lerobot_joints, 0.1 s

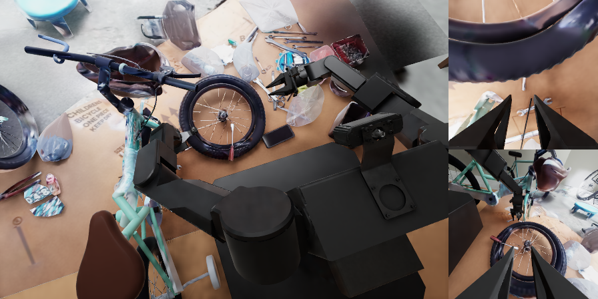R joints -37 29 42 -71 -14 63 -12, 443 -64 319, 6 96 -29, 99 -1 17, 27. L joints 40 -33 -63 41 2 -53 -18, 426 342 69, 4 -8 -100, -98 -19 -3, 38. Camera 36 256 1075, 29 -10 -95, -31 -95 0
{"right_j1.pos": -37.0, "right_j2.pos": 29.4, "right_j3.pos": 42.5, "right_j4.pos": -70.6, "right_j5.pos": -14.3, "right_j6.pos": 63.2, "right_j7.pos": -11.5, "right_grip.pos": 27, "left_j1.pos": 39.7, "left_j2.pos": -33.3, "left_j3.pos": -62.7, "left_j4.pos": 41.2, "left_j5.pos": 2.2, "left_j6.pos": -52.7, "left_j7.pos": -18.0, "left_grip.pos": 38}

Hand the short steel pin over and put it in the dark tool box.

{"right_j1.pos": -37.0, "right_j2.pos": 29.4, "right_j3.pos": 42.5, "right_j4.pos": -70.6, "right_j5.pos": -14.3, "right_j6.pos": 63.2, "right_j7.pos": -11.5, "right_grip.pos": 27, "left_j1.pos": 39.6, "left_j2.pos": -31.1, "left_j3.pos": -63.5, "left_j4.pos": 37.3, "left_j5.pos": 0.9, "left_j6.pos": -51.1, "left_j7.pos": -15.9, "left_grip.pos": 38}
